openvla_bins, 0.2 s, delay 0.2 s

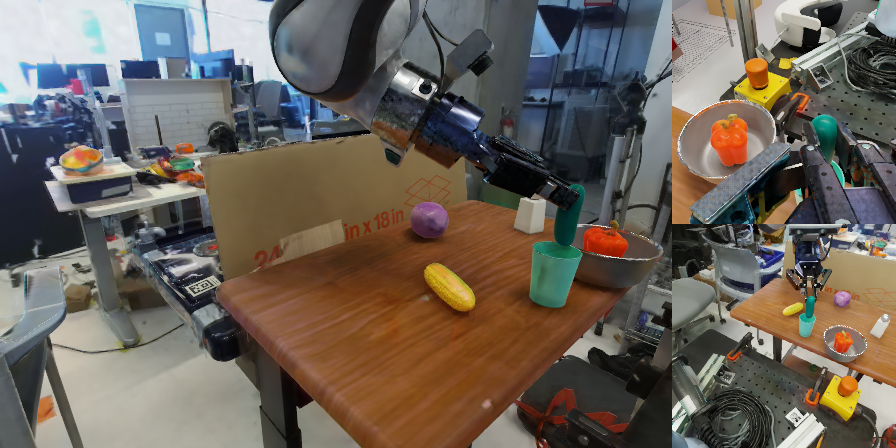R 246 -34 422, 85 52 -13, -35 36 -86, 19. Camera 253, -1 -94 -35

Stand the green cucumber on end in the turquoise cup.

128 128 128 128 128 128 0
